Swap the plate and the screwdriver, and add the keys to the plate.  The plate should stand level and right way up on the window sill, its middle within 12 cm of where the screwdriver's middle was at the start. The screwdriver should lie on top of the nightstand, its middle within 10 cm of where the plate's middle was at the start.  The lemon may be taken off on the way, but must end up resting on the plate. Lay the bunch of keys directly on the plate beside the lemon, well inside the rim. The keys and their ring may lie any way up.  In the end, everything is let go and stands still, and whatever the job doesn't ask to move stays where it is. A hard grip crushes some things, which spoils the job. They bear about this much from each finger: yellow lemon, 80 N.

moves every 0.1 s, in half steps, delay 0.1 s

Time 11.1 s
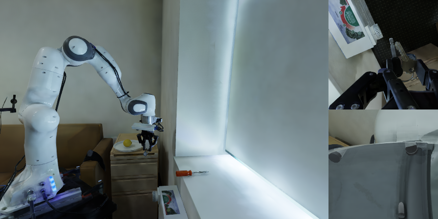C508 R471601498497600500405497530040e397463446

R447480657505510493490
R456482665505510493490
R463484672503510492490
R472492680503510494490
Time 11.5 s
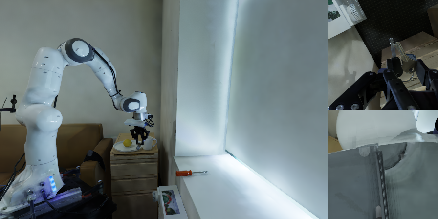C508 R458599520499600503406498533040e393464451

R475500684503510494490
R480506689503510496490
R482508690503510496490
R484508692503510496490
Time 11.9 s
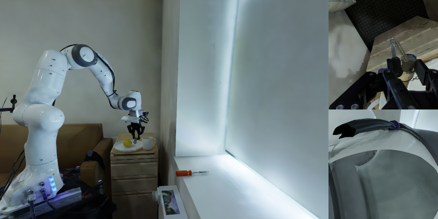C508 R448599548501600507407498536040e391469462

R486508694503508496490
R485508696503508496490
R483508698500508498490
R483514696500510498490
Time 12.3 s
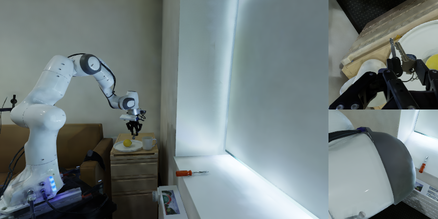C508 R441599571502599511407498538040e391478472

R483522696501510496490
R489546675501508496490
R494566655499506496490
R502574618
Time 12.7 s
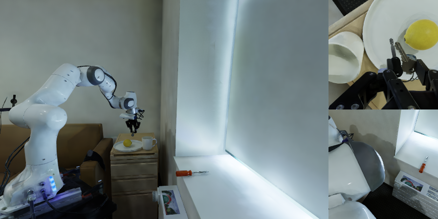C508 R435603594502599512408497540040e391492484

R511572591
R516548562
R517522541
R518504527
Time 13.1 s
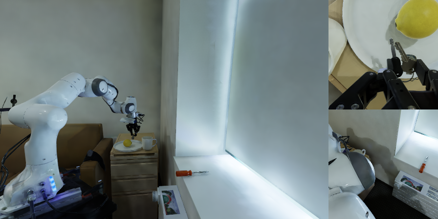C508 R434613603503599512409497541040e392505490

R515492519
R515486519
R515480521
R513476520
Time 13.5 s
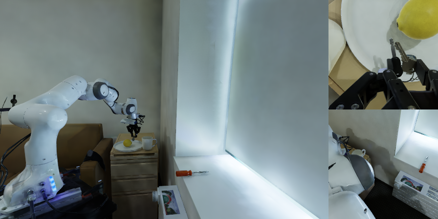C508 R436614604503599510409499542040e392509492

R508478515
R501486508
R497494504
hold
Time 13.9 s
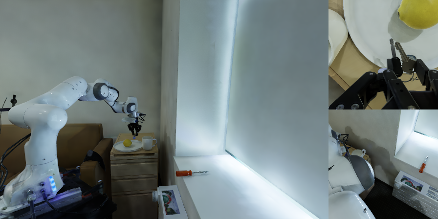C508 R437612606504599511409499542040e392510492

R496502497
R498502498
R499502496
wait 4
R499510496
R497520495
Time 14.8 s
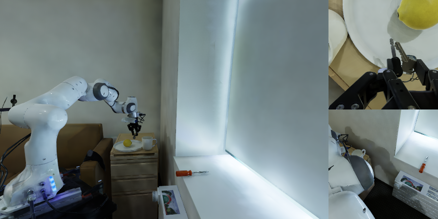C508 R436612605504599511409499542039e392510492

R497538495
R496552497
R498564502
R497566506
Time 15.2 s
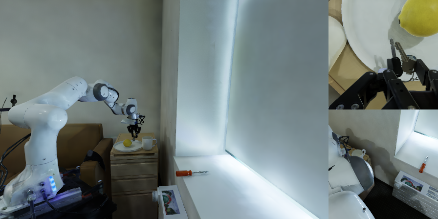C508 R436618603504600509409500542039e392512493

R499554508
R500546512
R501534516506500499490
R503530519
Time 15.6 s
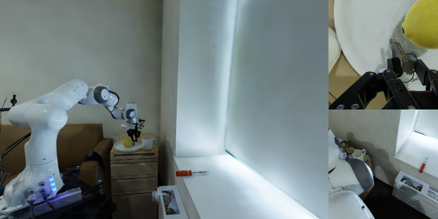C508 R435626603504600509409500542039e392516494

R503526521
R504522523
R504520523506500501490
R504520523506500501490
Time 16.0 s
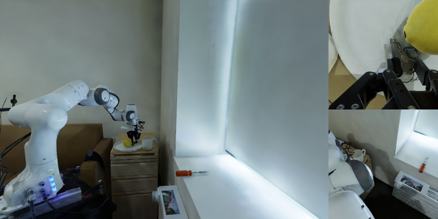C508 R435629603504600509409500541039e392518494

R506520523506500501490
R507518521506500501490
R507514521506500501490
R505508519506500501490
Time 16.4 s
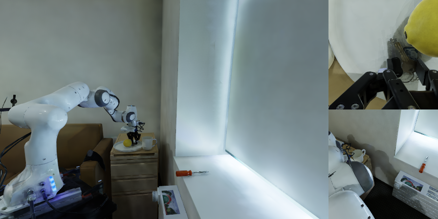C508 R435632603504600509409500541039e393520495

R505504519506500501490
R505502517506500501490
R505500517506500501490
R505500517506500501490
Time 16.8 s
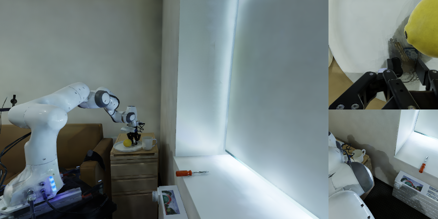C508 R435632604504600509409500541039e393521495

R506502515
R504502511
R501502506
hold
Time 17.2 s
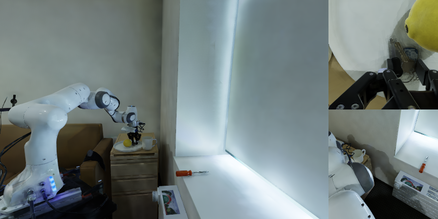C508 R436632605504599511409499542039e393523495

hold
hold
hold
hold
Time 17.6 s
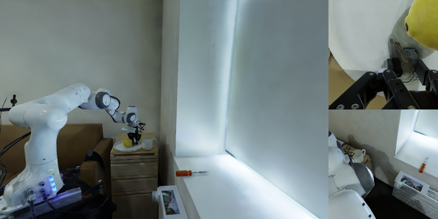C508 R436632606504599512409499542039e393523495

hold
R500500498500500500515
R500500498500500500515
R500500498500500500515
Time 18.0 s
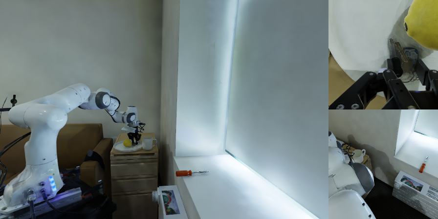C508 R436632606504599512409499542046e393523495

R500500498500500500508
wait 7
R500482498
R500464498
R499428496
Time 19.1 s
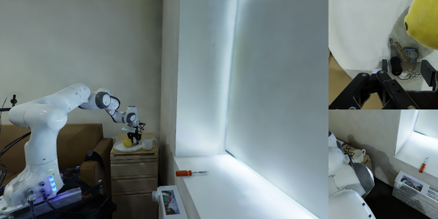C508 R436632606504599512409499542054e393522494

R499394496
R494368485499516504500
R488352474499532508500
R469384434502556512495
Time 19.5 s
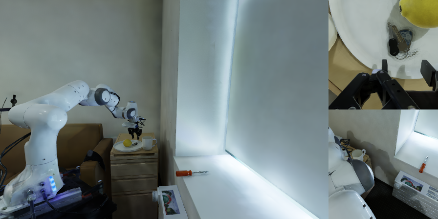C508 R437614609505599516412496548053e392511492

R448422398503572517495
R431462367505582519492
R420484347507586519495
R414494334507588519492
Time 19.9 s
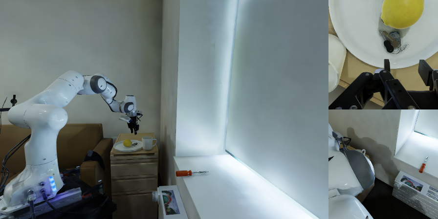C508 R432607601504598520432488572044e388496487

R412498323507588519495
R414498321509588520492
R419490332511590518495
R428500352513590518493
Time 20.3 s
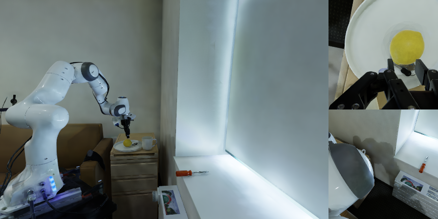C508 R420610577505597524474478594034e380480478

R436514374513590518500
R454544409513584516500
R471570440513580516500
R489574472510564512500
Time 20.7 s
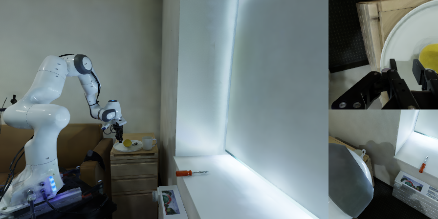C508 R413617563508596528513471595031e376476475

R497570495509552510500
R503548509507534507500
R503528517505522505500
R503510521503514505500
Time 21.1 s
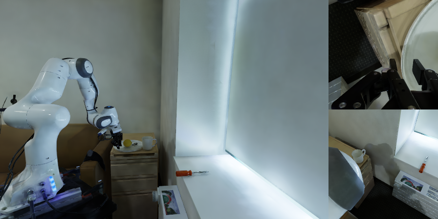C508 R412624561510595528526470592031e375478478

R504500523503510505500
R502498525503508505500
R503498521503508505500
R501502518501506504500
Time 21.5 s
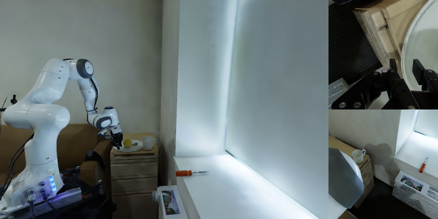C508 R413624562511595529529469590031e375479478

R498504512
R497506506
R496506501
R496502497
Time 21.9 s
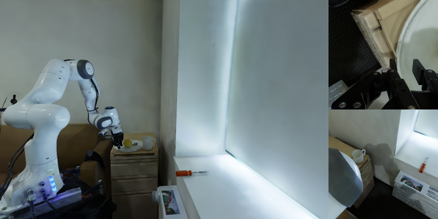C508 R413624564510595529531469590031e376480479

hold
R498498498
hold
hold
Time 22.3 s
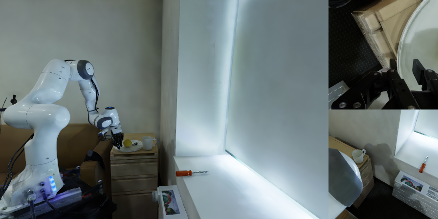C508 R413624564510595529531469590031e376480479

R500496498
R500496498
R500496498
hold
R498496498
R498496498
R498496498
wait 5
R501500496
R501502496
R500510498
R502520500
R504528503
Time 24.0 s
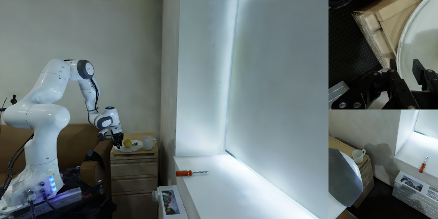C508 R413624564509595529531470590031e376480479

R507534507
R511538508
R512538512
R513532516
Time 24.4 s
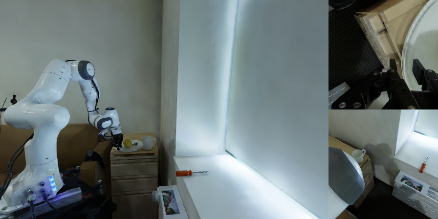C508 R412627562508596528532471590031e377481480

R512532522
R514532525505500495500
R514534525505500495500
R514532523505500495500
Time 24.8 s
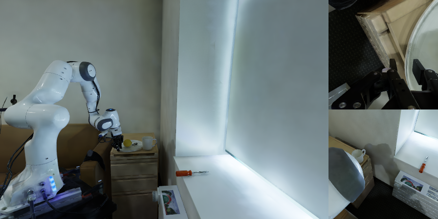C508 R412629563508596527532472590031e378483481

R515526521505500495500
R515522521505500495500
R515518521505500495500
R513516520505500495500
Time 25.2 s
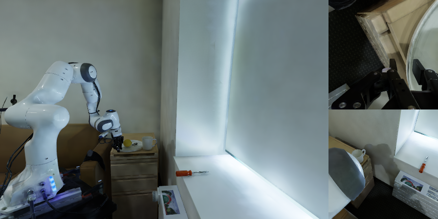C508 R412631563508596527532472590031e379484482

R513516520505498495500
R511516516
R508514512
R505508507
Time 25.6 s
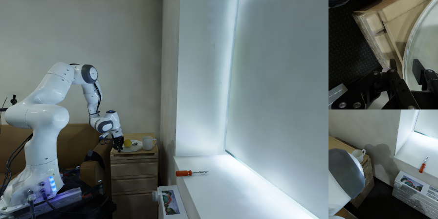C508 R414633565509595529531469590031e379486483

hold
R498496502
R498494500
R498494498
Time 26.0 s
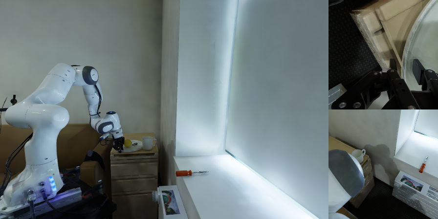C508 R414633566510595530531469590031e380487484

R499494496
R499494496
R499494496
R499494496
R499494496
R499494496
R499496496
R497496493
R497498493
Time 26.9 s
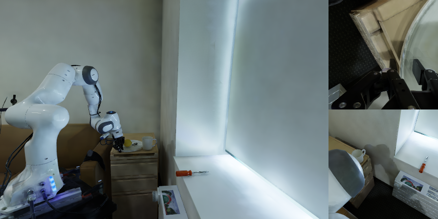C508 R414632566510595530531468590031e380487484

R497500491
R497500493
R499500496
hold
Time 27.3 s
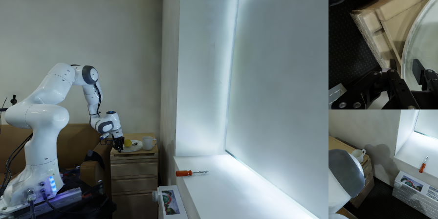C508 R414632565510595530531469590031e380486483

R500500500500500500470
R500500500500500500470
R500502500500500500473
R500502502500500500482
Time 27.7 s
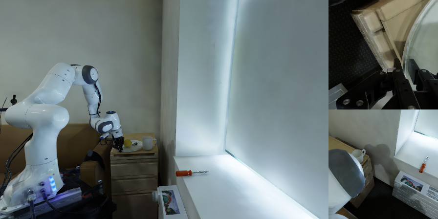C508 R414632565510595530531469590008e380486483

R500502500500500500492
R498502500498500500494
R498502500498500500494
R498502500498500500494
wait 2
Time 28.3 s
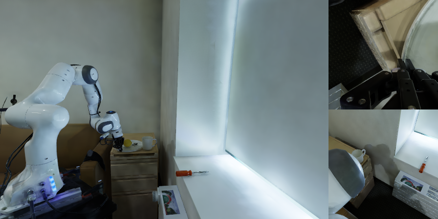C508 R414632565510595530531469590007e379486483

hold
R498502502
R498494502
R498484502
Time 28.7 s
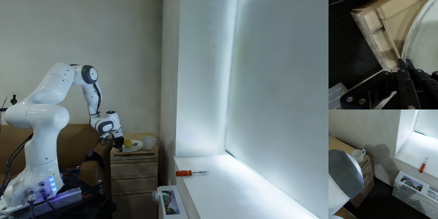C508 R414632565510595529531469590007e378486483

R498478502
R498474502
R497476504
R497478504
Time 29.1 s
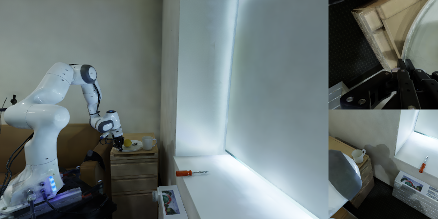C508 R414631565510596528531470590007e378486483

R497480504
R497480504
R497480504
R497482504
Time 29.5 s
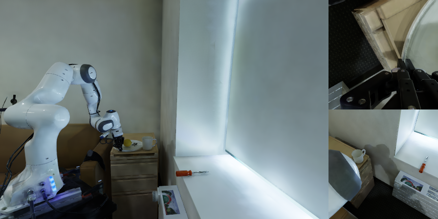C508 R414631565510596528531470590007e377485483

R497484504
R497490504
R500496502
hold
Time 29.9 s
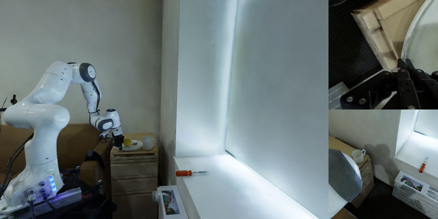C508 R414628565510595529532470590006e377484482

hold
R500504502
R500504502
R497504493
R494504485
R489504470
R485502455
